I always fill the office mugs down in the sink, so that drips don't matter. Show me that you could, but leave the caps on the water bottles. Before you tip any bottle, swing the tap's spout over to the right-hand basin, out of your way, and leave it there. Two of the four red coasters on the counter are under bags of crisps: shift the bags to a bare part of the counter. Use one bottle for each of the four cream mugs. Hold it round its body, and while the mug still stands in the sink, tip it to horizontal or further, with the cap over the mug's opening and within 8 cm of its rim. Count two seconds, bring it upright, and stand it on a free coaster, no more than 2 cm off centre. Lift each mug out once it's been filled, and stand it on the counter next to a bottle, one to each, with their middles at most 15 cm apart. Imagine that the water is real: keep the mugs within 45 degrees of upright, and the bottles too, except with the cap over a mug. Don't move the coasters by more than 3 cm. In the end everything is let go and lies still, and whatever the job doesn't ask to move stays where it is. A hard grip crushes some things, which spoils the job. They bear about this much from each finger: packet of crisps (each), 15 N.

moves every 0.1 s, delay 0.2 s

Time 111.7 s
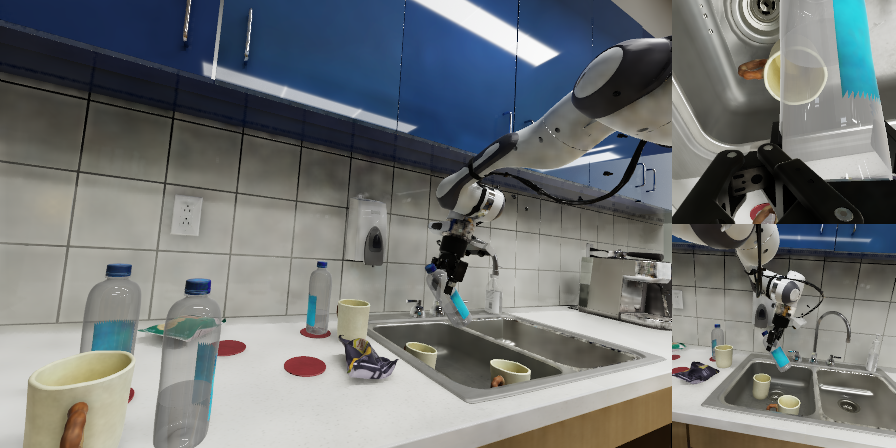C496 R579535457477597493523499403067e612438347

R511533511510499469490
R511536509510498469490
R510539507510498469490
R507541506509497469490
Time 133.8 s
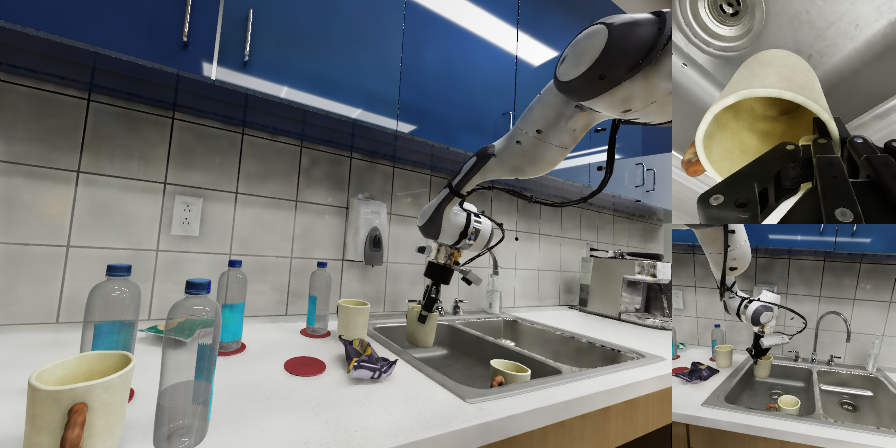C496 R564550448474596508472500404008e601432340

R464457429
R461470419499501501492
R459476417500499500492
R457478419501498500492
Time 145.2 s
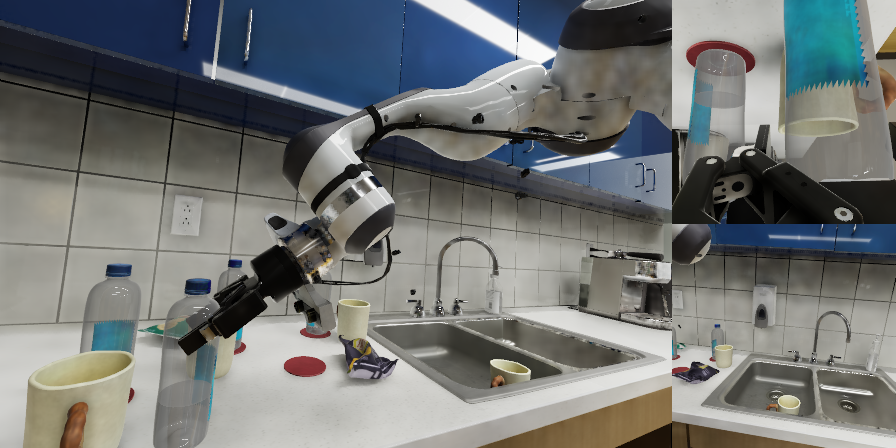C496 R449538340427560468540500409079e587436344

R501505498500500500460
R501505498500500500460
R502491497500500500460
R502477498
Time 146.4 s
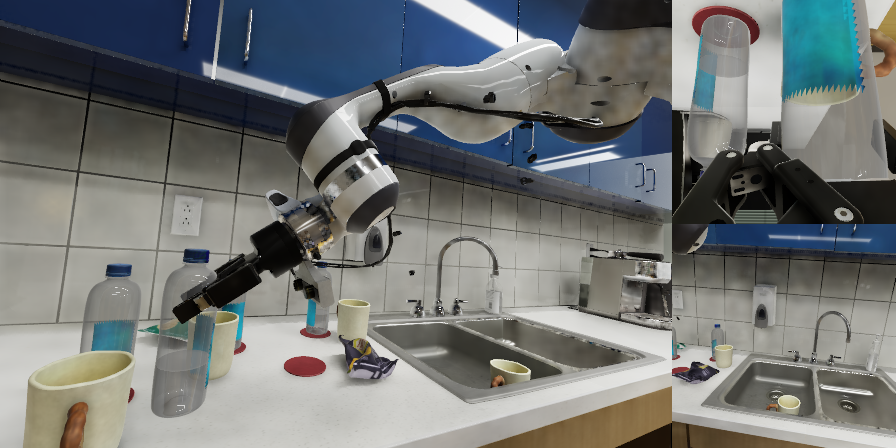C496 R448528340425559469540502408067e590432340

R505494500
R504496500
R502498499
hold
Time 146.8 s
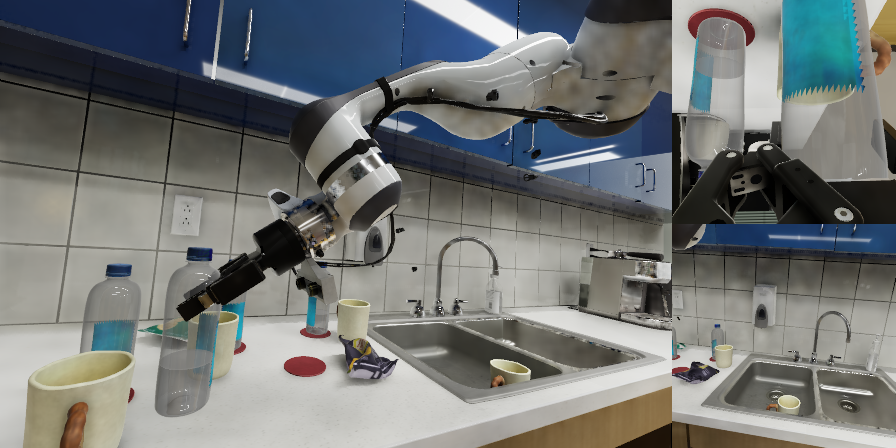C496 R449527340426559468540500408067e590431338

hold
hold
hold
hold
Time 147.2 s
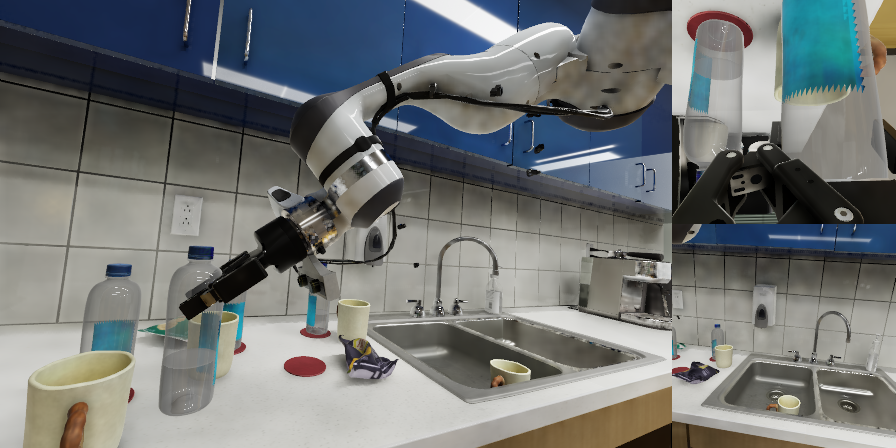C496 R450527339427560468541500409067e590429336

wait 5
R510497508500501500490
R522494514500501499490
R542490524501501498490
R559487532502501496490
R572486537503501494490
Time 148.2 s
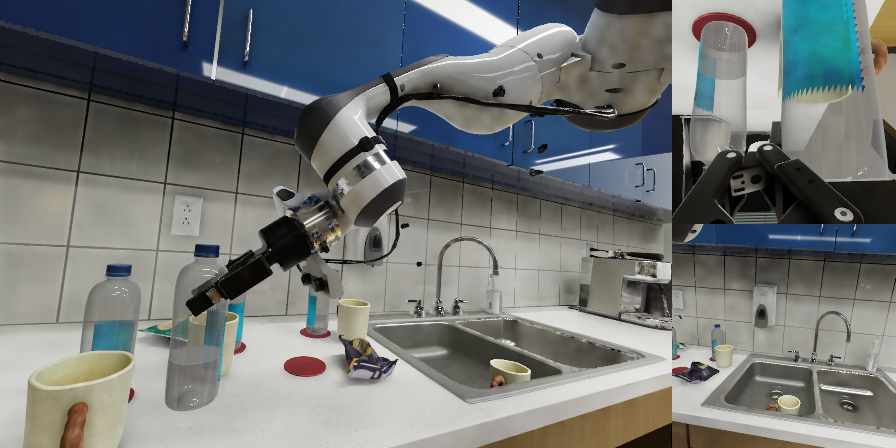C496 R452526342426560468540499408067e593428336

R579488539505501492490
R582491538505501491490
R581493537505501490490
R580494536504502490490
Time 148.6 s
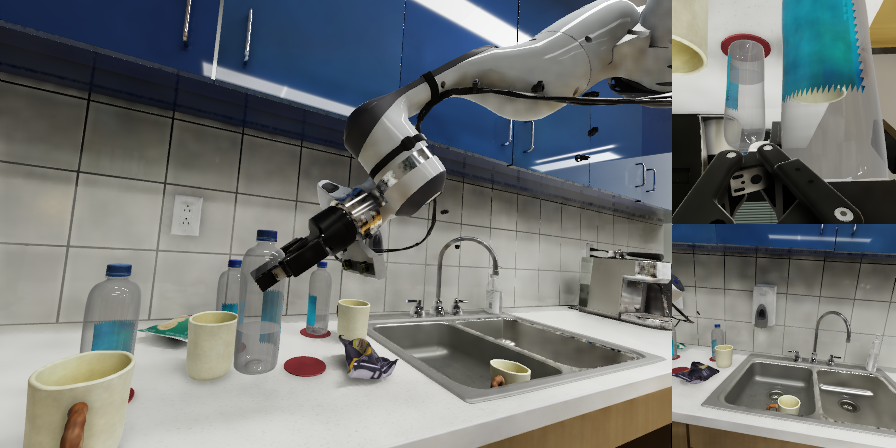C496 R471519354427560469539500408067e607423327

R577491536504503490490
R575487536503503492490
R573482536503503493490
R571478536502503495490
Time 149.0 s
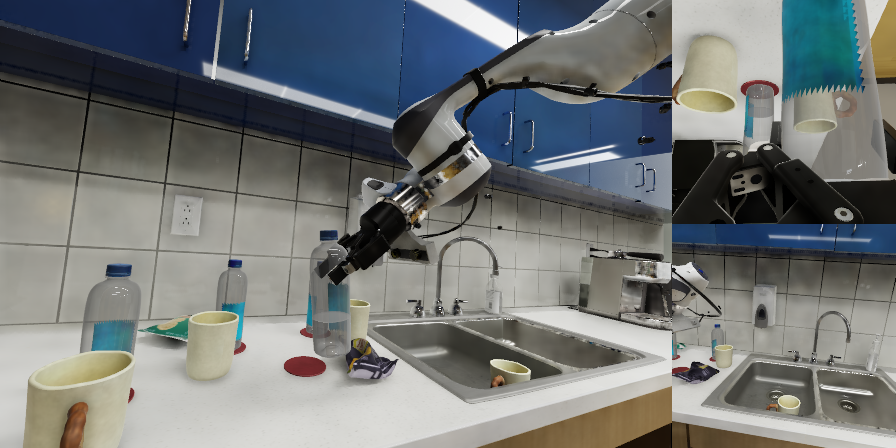C496 R497518366433570473538500407067e619418315

R570474536502503496490
R569472536502503497490
R568469537503503497490
R568468537504503497490
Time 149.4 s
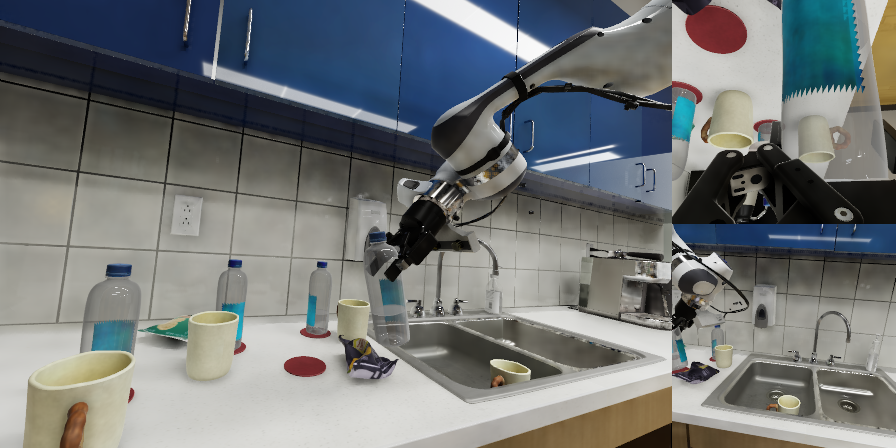C496 R521516377441577476535498406067e629418307

R568468538504503496490
R568470538504503495490
R569472539504504495490
R569478542503503495490
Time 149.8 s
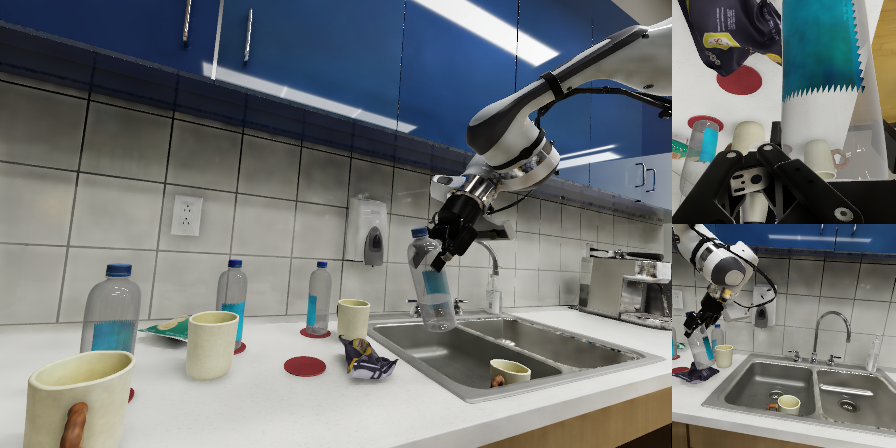C496 R545511388446582480532498405067e637420301

R570483544503503496490
R570490546503502496490
R570495547504501497490
R568503549504500497490
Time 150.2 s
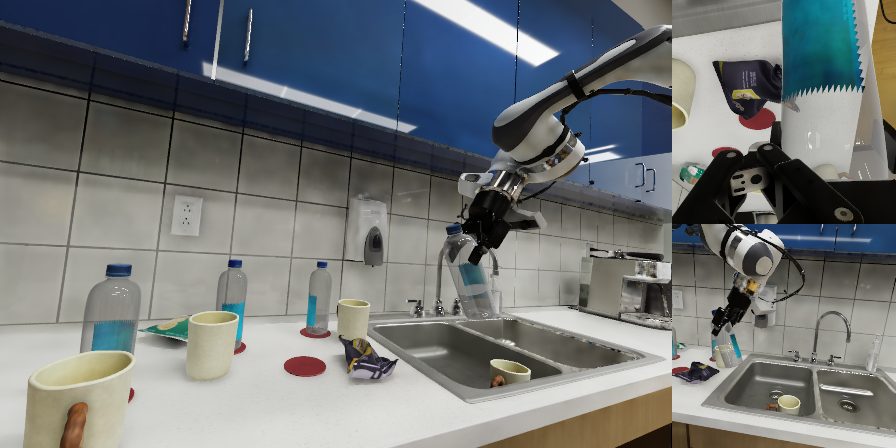C496 R568508398452586484527497404067e640422299

R566508551504499497490
R563515552503499497490
R561520553503498497490
R558525553503498498490
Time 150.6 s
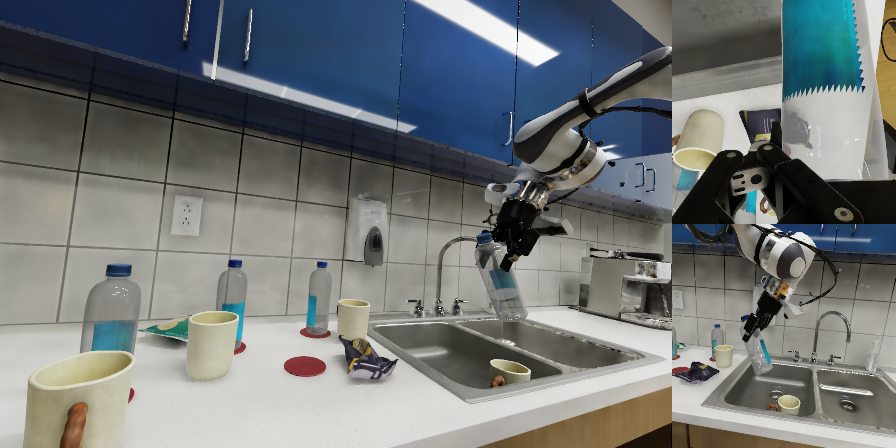C496 R591511410455588487523498403067e643424303

R556529553503497499490
R551535552503497500490
R549540552503497500490
R540539545504497495490
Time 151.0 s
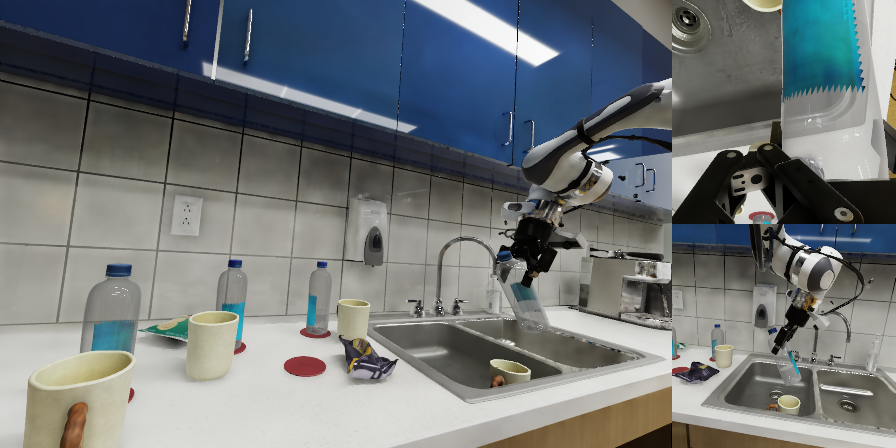C496 R612521423460591489521498402067e645429314

R532536539505497490490
R520527530507497483490
R512519525509497477490
R508515520509498472490
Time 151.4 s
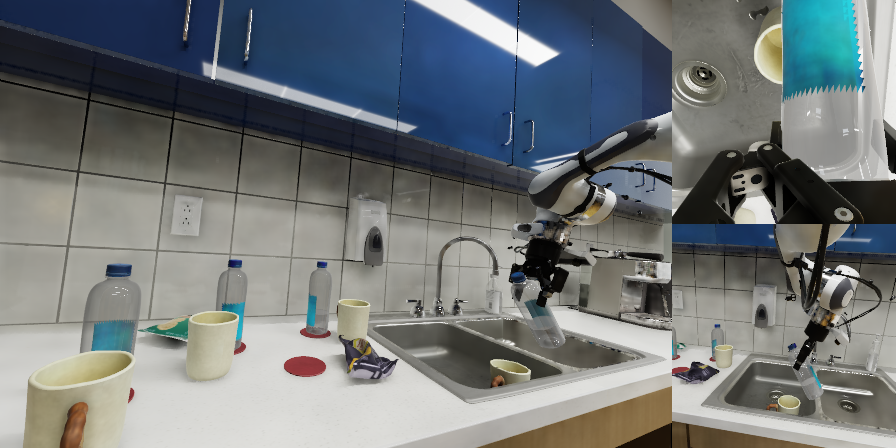C496 R628534432468594490522497403067e649436323

R507515514510499470490
R508517508510499468490
R509518504510499468490
R509519502510499468490
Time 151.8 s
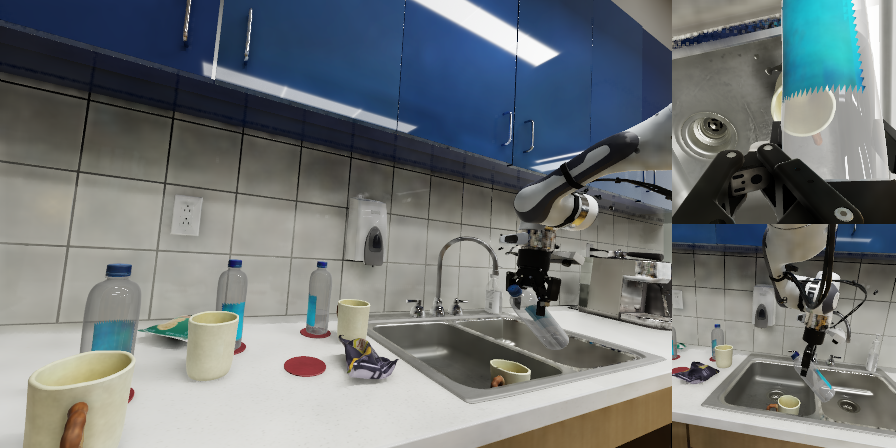C496 R632541438493600497523498403067e644435327

R508520502510499469490
R505520503510499469490
R503520503510499470490
R500520503510498471490
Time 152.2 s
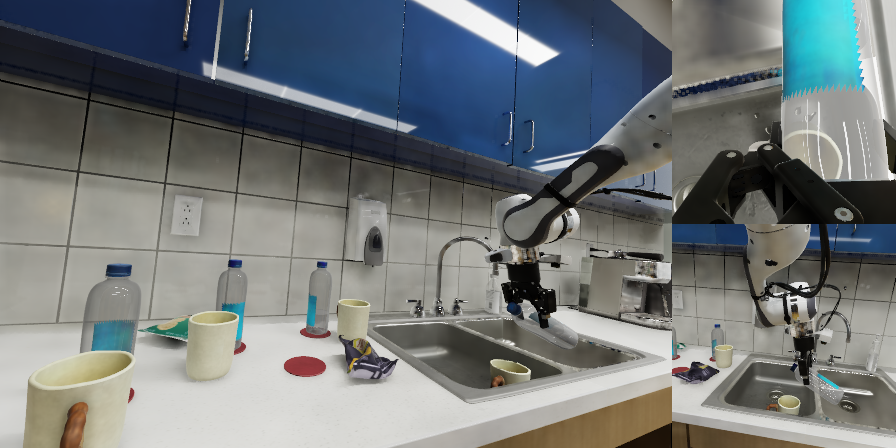C496 R637548439526596503523497403067e635432330

R498521503510498471490
R497520501509498473490
R495521501508499474490
R494519501506499480490
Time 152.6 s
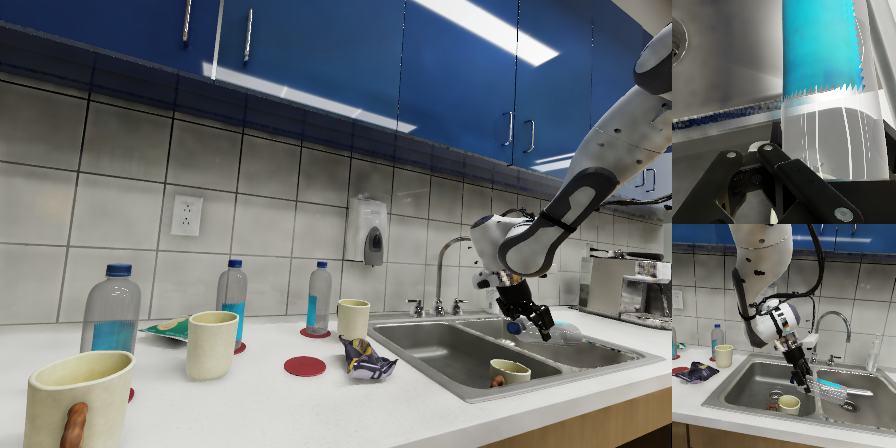C496 R640555440555583512523499403067e627433337

R494517501504499484490
R494511501502499491490
R495506502501499495490
R495503503
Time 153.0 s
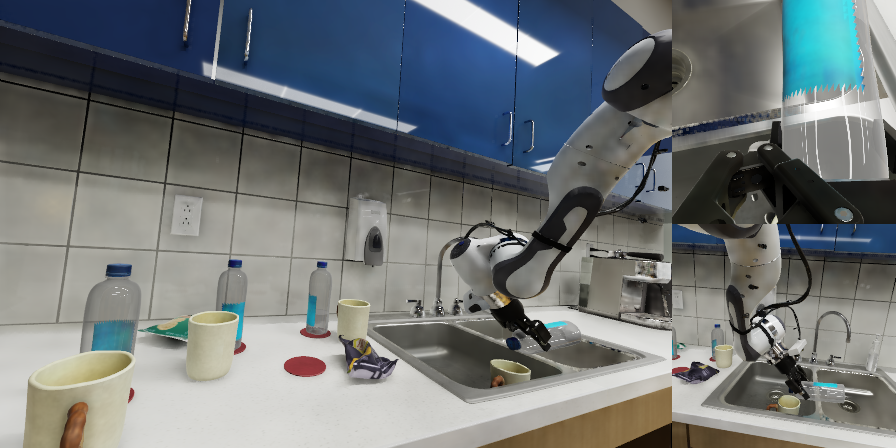C496 R640560439571568517523500403067e622437343

R494501503
R493502503
R492502502
R493503502
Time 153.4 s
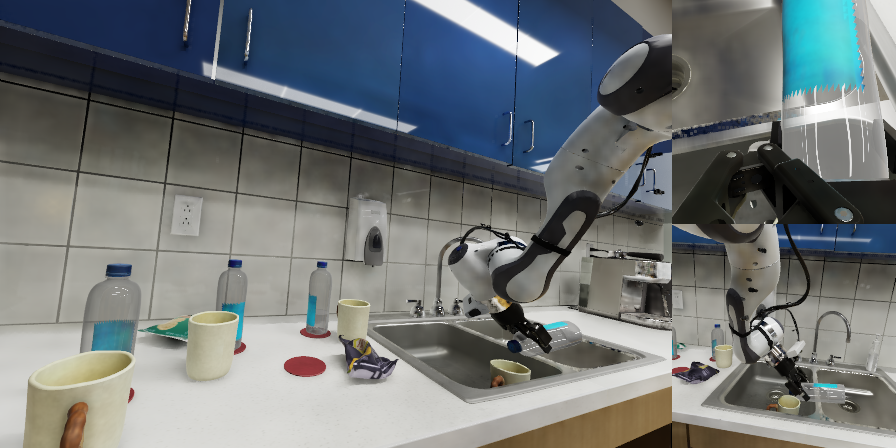C496 R641561439573566517523500403067e621437344

R494502501
R497502500
hold
R501501499
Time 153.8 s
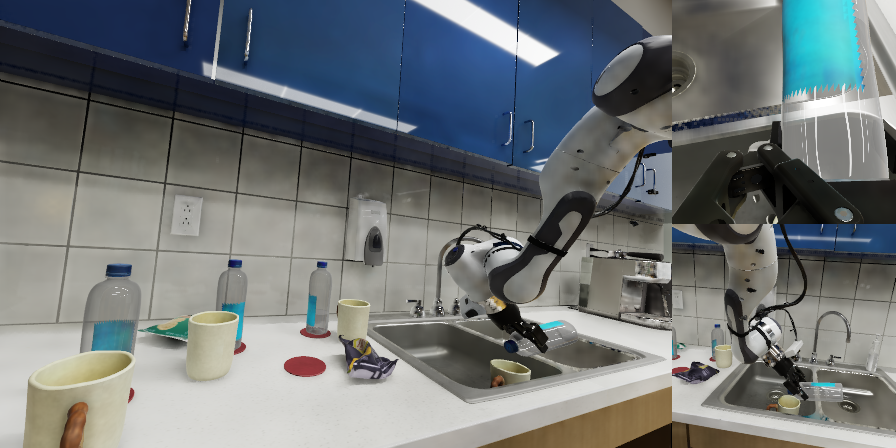C496 R639561440573566518524500403067e620438344

R501501499
hold
hold
hold
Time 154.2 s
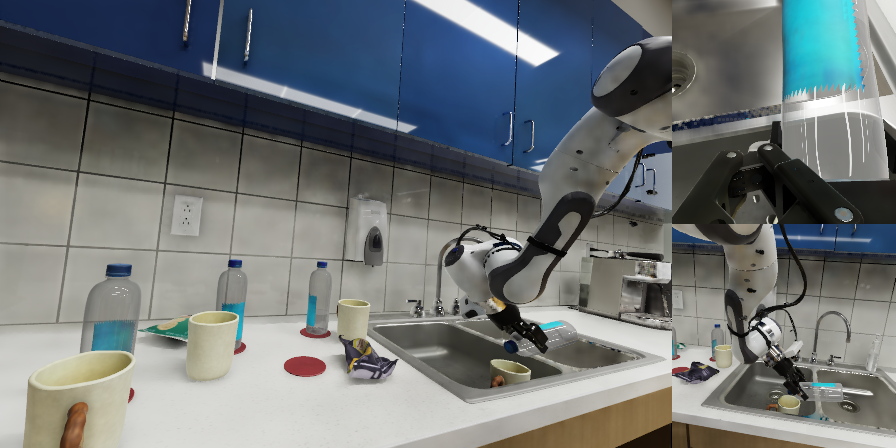C496 R639561440573566518524500403067e620438344

hold
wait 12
R500495500499500505490
R499490500498500509490
R499481500496499517490
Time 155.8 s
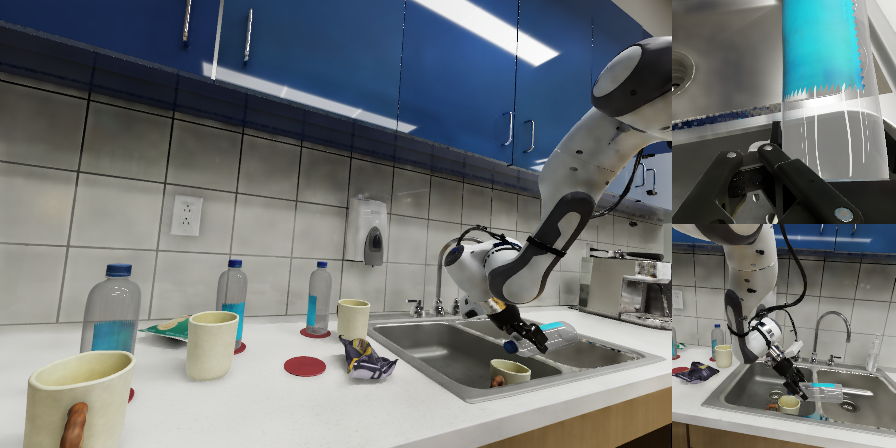C496 R639562440573566518524500403067e620438344

R499472500495498522490
R499465500495497526490
R499460499495497528490
R496461498495497529490
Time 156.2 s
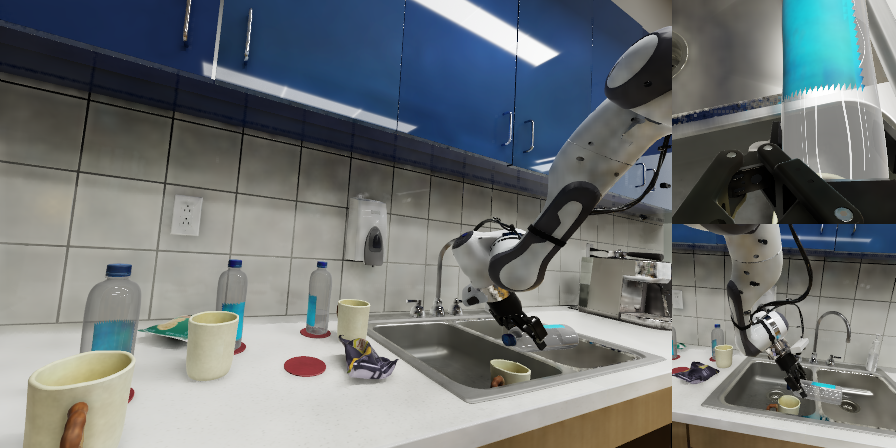C496 R637559439561578512521499402067e623435340

R493463498495497529490
R491467498495497529490
R489469499496497529490
R489471500496497529490
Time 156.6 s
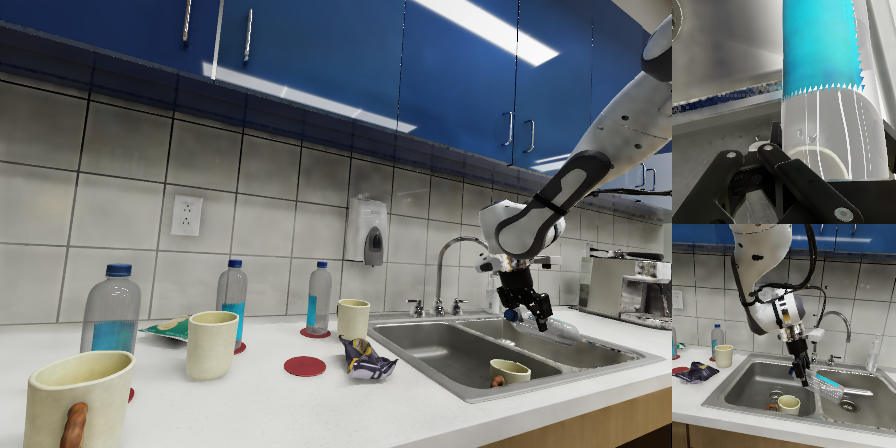C496 R636548438534594505521498402067e628429331

R490472499495497528490
R489474498494497528490
R487477500494498529490
R485481501495498530490
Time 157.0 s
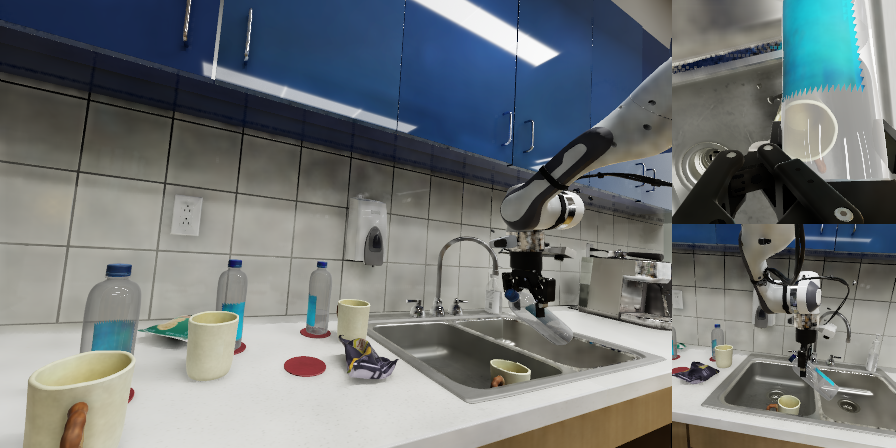C496 R632539437505600500522499402067e633428327

R484483502495499531490
R473484500495498530490
R462483497495498528490
R444483493497498521490
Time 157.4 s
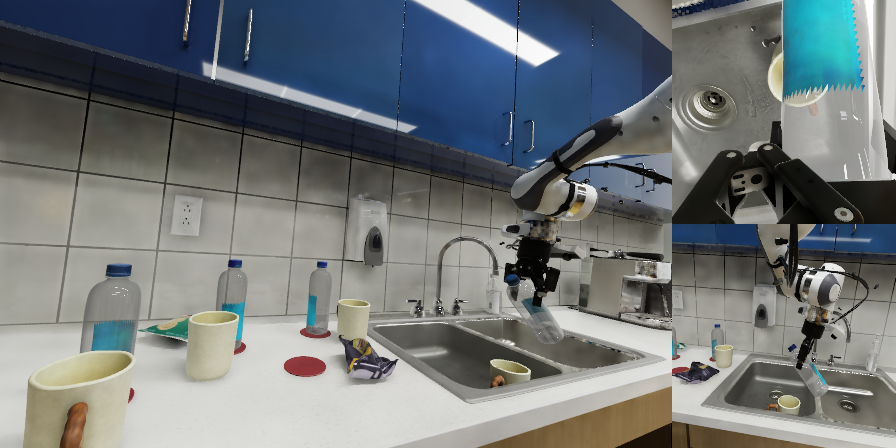C496 R627533435477597493523498403067e638431325

R431482488498498515490
R423483483499497509490
R420485476499497505490
R423487472499499503490
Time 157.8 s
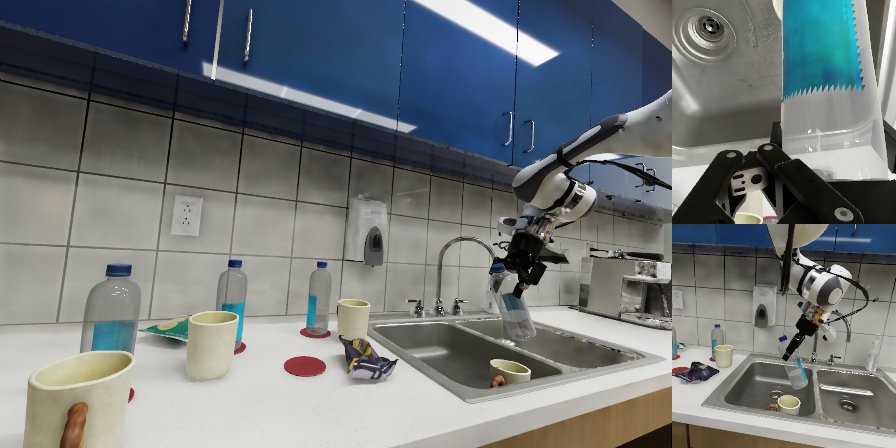C496 R609527434455589489525500403067e642433326

R427489472499500501490
R430491473499501501490
R432493474499501501490
R432493476499501503490
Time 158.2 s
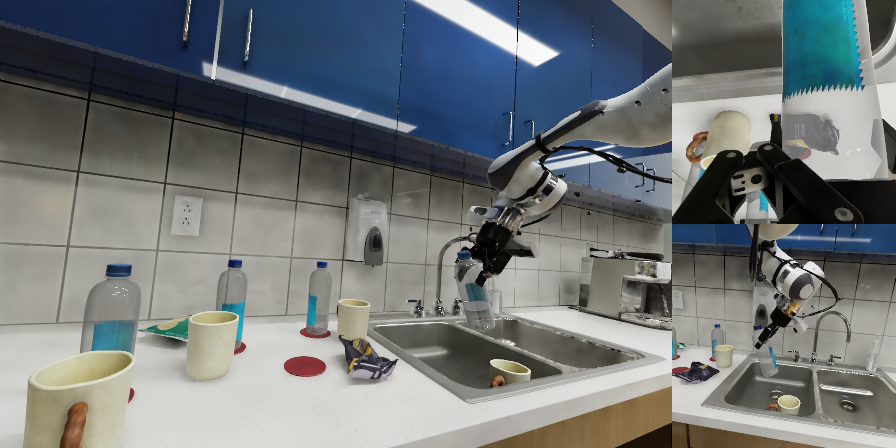C496 R582521426448584483531500405067e637429325

R430494477499501504490
R429494479499500506490
R427494480498500507490
R426494480497500509490
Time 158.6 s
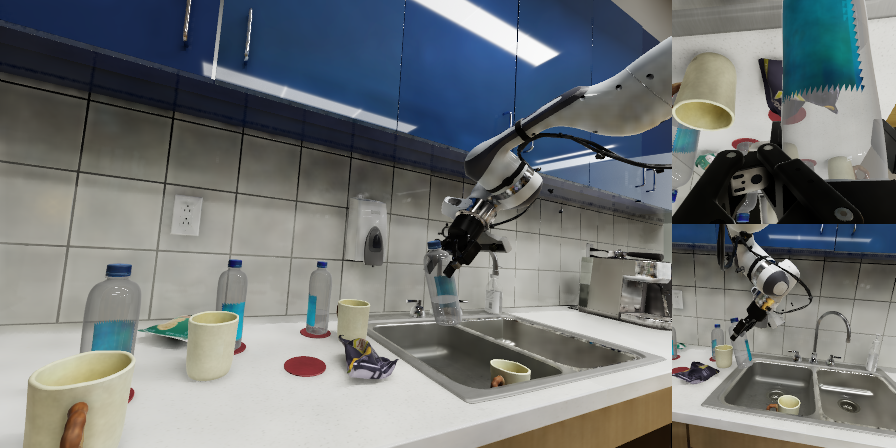C496 R558516418443579478535499406067e631426324

R425494481497499510490
R423497482497499511490
R421499482496500512490
R419504483496501511490
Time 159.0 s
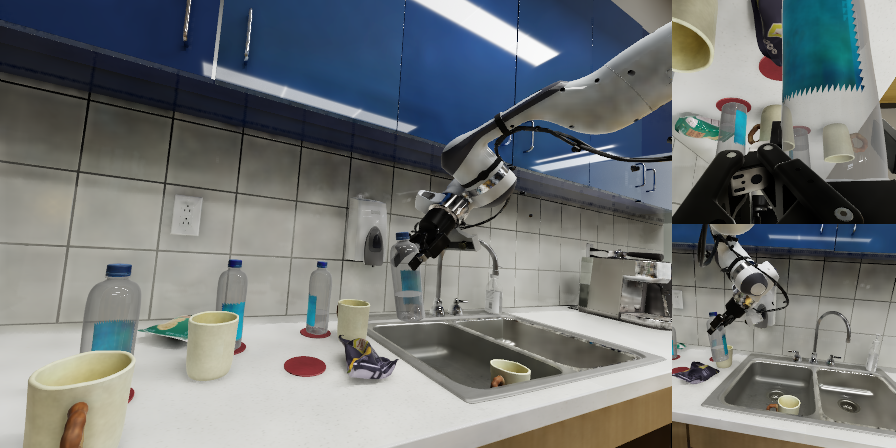C496 R534513409437573473539499408067e627426326

R418507484496501510490
R418513485496502508490
R419519487497502507490
R430529492497503505490
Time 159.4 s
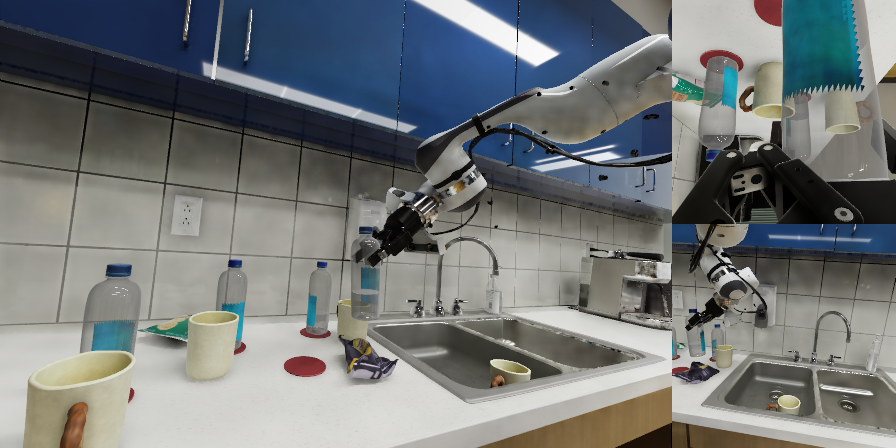C496 R509512401431565468542500409067e624429333

R441536496498504503490
R461540504498504502490
R477541509499504501490
R490537513499504501490
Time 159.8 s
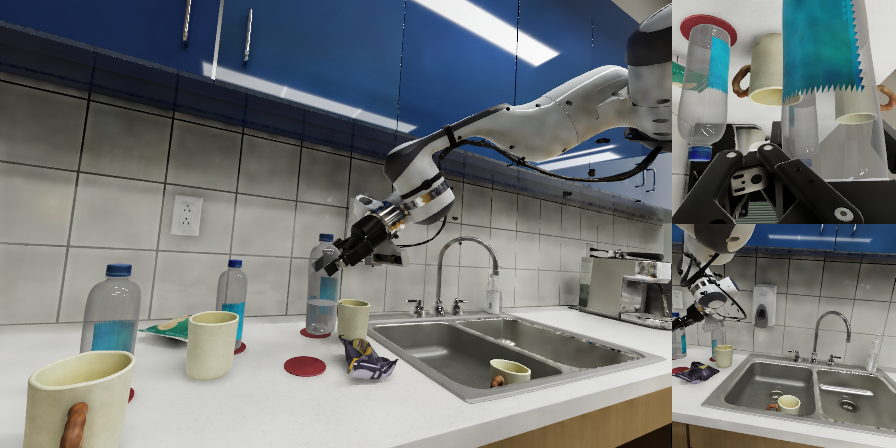C496 R488519394429561466543500410067e617435342

R496533514501503501490
R499530513
R499529512503501500490
R499523511503501499490
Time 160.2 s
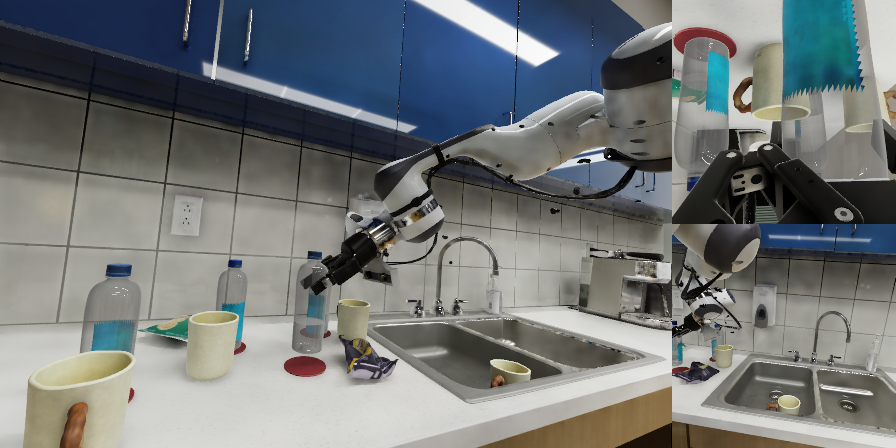C496 R484529394427559465541498409067e615440348

R499517510503501499490
R499512510504501499490
R500509510504500499490
R501509510504500499490
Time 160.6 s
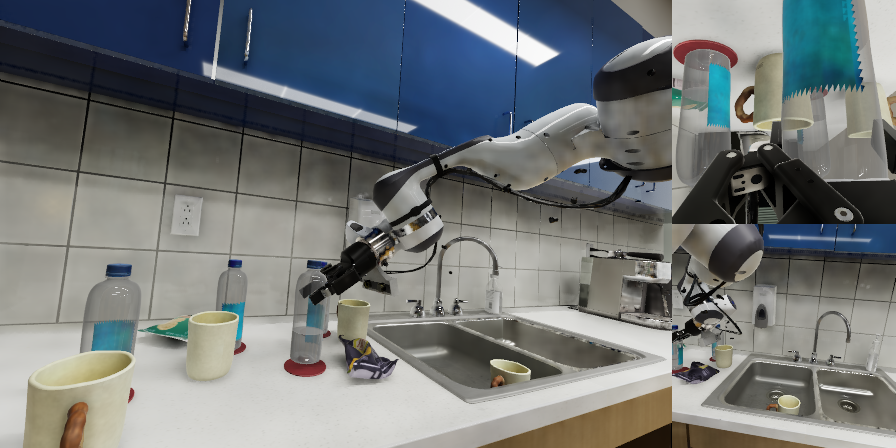C496 R484533394426558465541497409067e615443350

R501509509504500498490
R500508508503501499490
R499506505
R499503502
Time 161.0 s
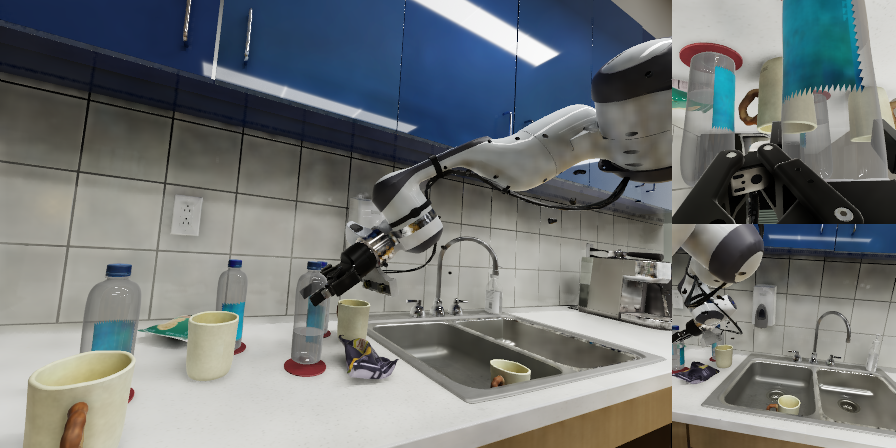C496 R484534396427559467540499409067e615444351

hold
hold
hold
hold
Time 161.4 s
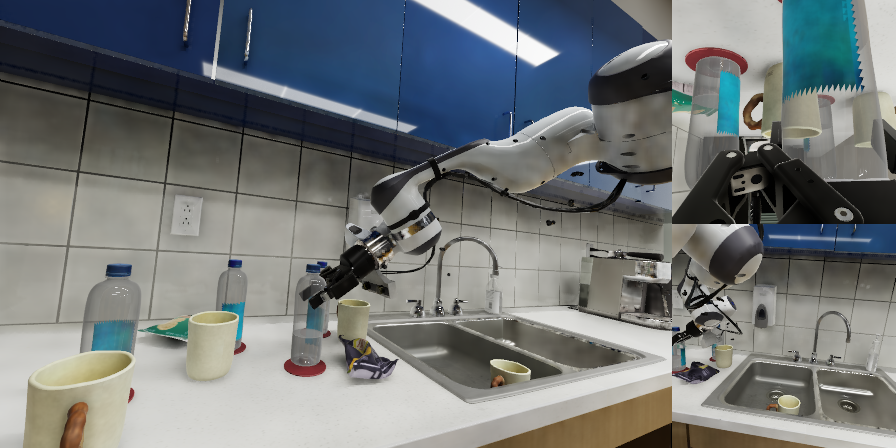C496 R484535397426560468540500408067e614444351

R500502500
R500505501
R500507501
R499508501
R498507500
R498505500
R499503500500499500521
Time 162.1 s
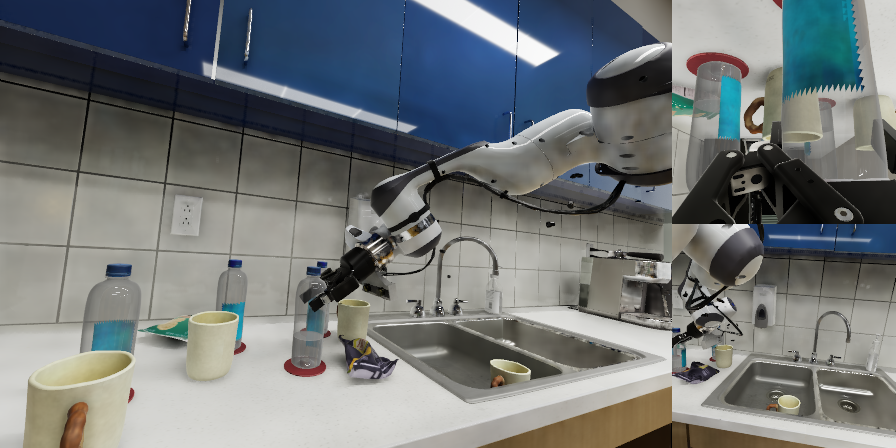C496 R484537397427560468540500408067e614445352

R499502500500499500521
R499502500500499500521
R500502500500500500513
R501503499
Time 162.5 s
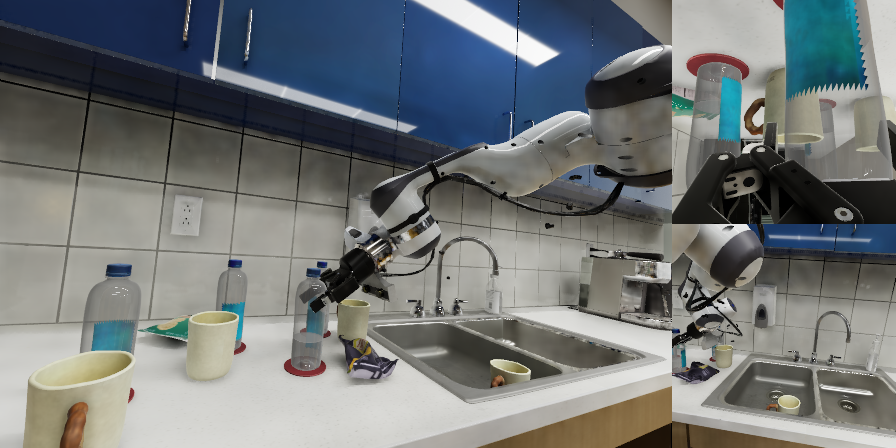C496 R483537397426560468540500408079e614445352

R501503498
R501503498
R501502498
R501501499
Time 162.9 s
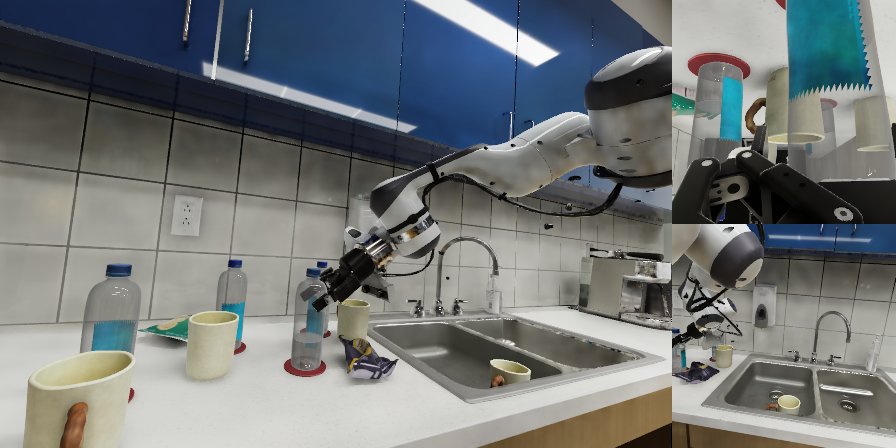C496 R483537398426560468540500408087e614446352

R501501499
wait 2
R510492503
R520484508
R539472515
R555460520500500498500
R572466523501503495500
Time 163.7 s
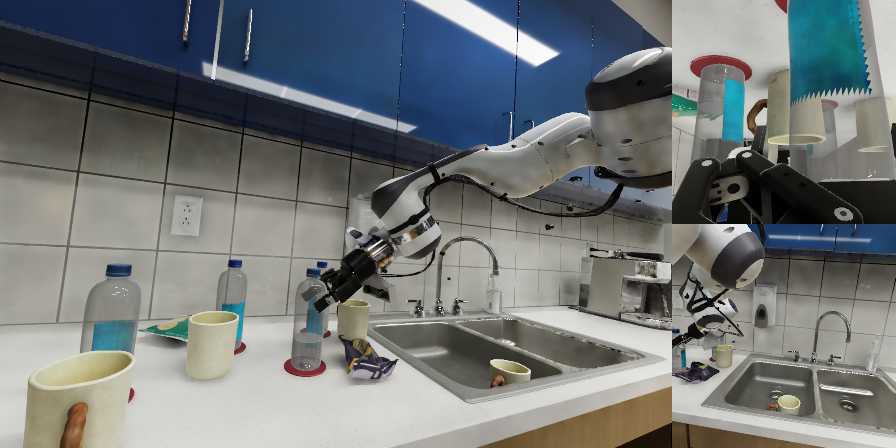C496 R485537399426559469539500408087e615445352

R582477524502505492500
R586496521503508489500
R586510515503509487500
R585518512503510486500
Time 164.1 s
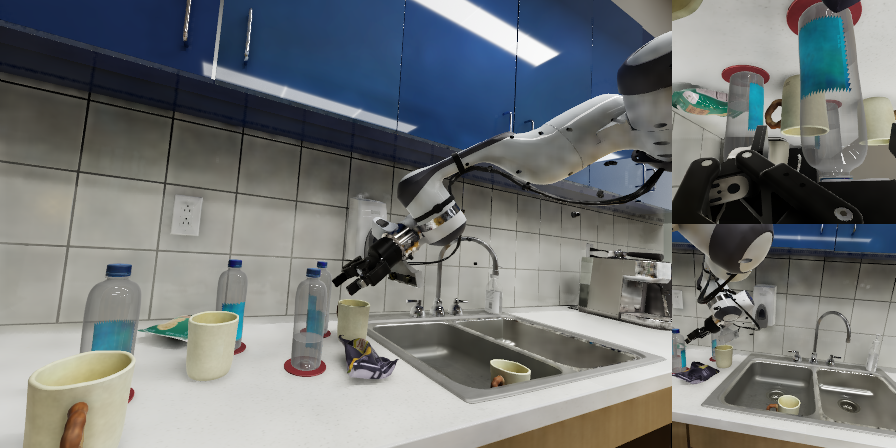C496 R504529410426562474534501406087e623440345

R585521512502511485500
R585522514502512484493
R586522517502513484493
R585522518502513483491
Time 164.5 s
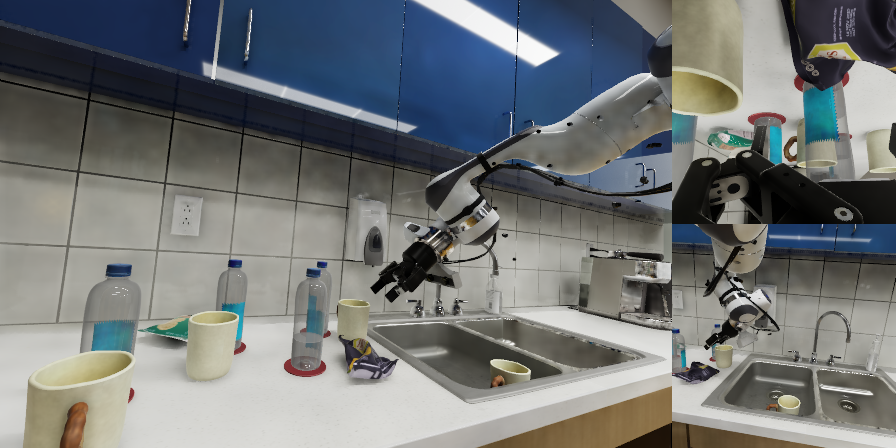C496 R528534417430570483524500403086e628434337

R585522519502514483500
R584521519502514484491
R583521519501515484500
R582520519499515484493
